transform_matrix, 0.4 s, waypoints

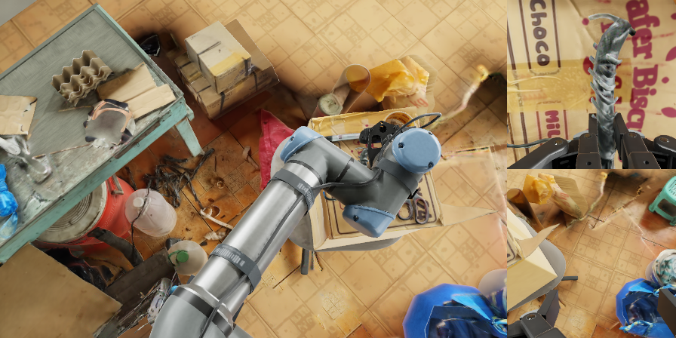R 375 -332 548, 48 2 -88, 3 -100 -1, 87. L 468 69 329, 0 0 -100, 56 -83 0, 16. Camera 181 225 1297, 20 10 -97, 46 -89 0
right matrix: 0.878 0.031 0.478 0.375 0.023 -0.999 0.024 -0.332 0.479 -0.010 -0.878 0.548; gripper: 0.087
left matrix: 0.829 0.559 0.002 0.468 0.559 -0.829 0.003 0.069 0.003 -0.001 -1.000 0.329; gripper: 0.016

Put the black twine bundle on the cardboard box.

left matrix: 0.829 0.559 -0.001 0.468 0.559 -0.829 0.003 0.069 0.001 -0.002 -1.000 0.325; gripper: 0.000
